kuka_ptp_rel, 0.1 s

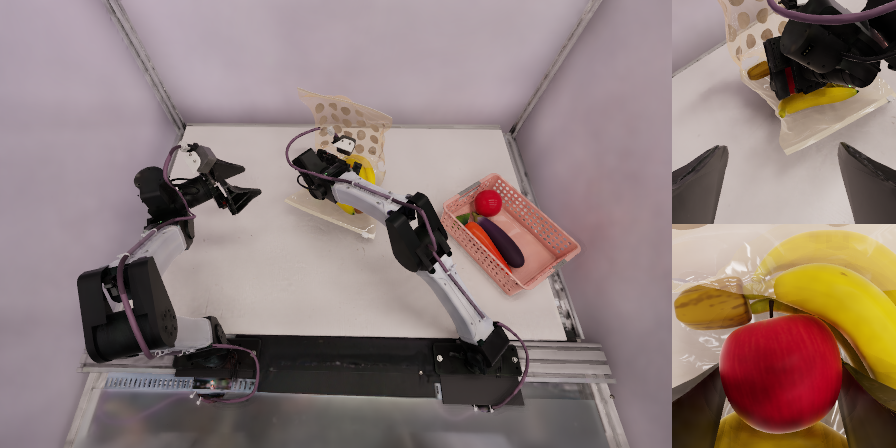R joints 44 145 124 -33 50 51, 498 25 47, 80 -30 -52, -38 -92 -6, 74. L joints 15 80 38 43 69 -1, 361 242 216, 60 -80 -1, -80 -60 1, 80. Camera -121 16 838, 50 2 -87, 2 -100 -1

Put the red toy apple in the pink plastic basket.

R: PTP_REL {A1 0.32, A2 -4.11, A3 -4.17, A4 -0.25, A5 -1.73, A6 -1.18}
R: GRIP(33.4)
L: GRIP(80.0)
